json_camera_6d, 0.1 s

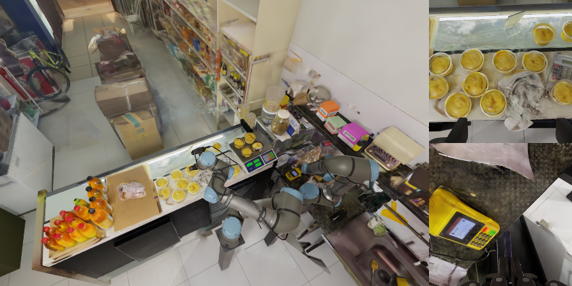R 762 269 1747, -32 51 80, -42 68 -61, 7. L -97 151 1308, -20 23 95, 91 -31 27, 88. Camera 1529, 0 -64 -77
{"right": {"position": [0.762, 0.269, 1.747], "rotation": [0.849, 0.529, 0.003, -0.419, 0.676, -0.606], "gripper": 0.007}, "left": {"position": [-0.097, 0.151, 1.308], "rotation": [-0.360, -0.922, 0.141, 0.910, -0.314, 0.270], "gripper": 0.088}}

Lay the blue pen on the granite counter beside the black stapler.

{"right": {"position": [0.747, 0.283, 1.719], "rotation": [0.742, 0.665, -0.084, -0.546, 0.527, -0.651], "gripper": 0.000}, "left": {"position": [-0.097, 0.151, 1.308], "rotation": [-0.360, -0.922, 0.141, 0.910, -0.314, 0.270], "gripper": 0.088}}
